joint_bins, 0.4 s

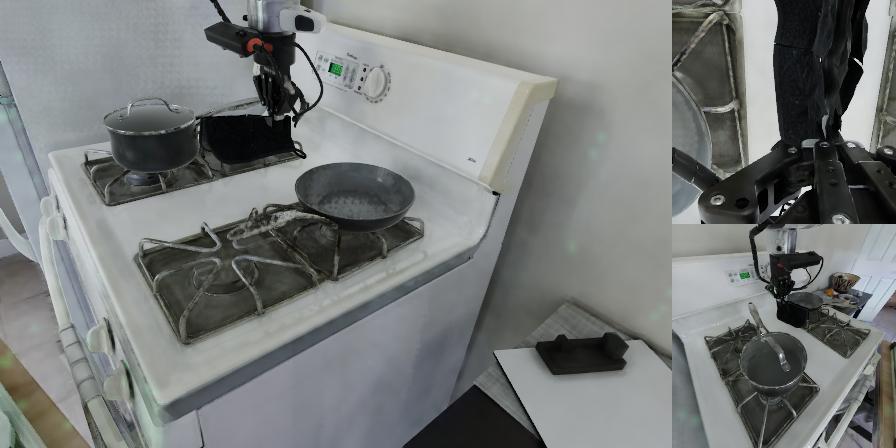R joints -113 -36 112 -104 36 115 0, 617 100 134, -1 -1 -100, 25 97 -1, 2. Camera 68 -461 420, 68 50 -55, 62 -78 6

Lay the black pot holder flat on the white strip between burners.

119 113 141 123 145 142 118 0
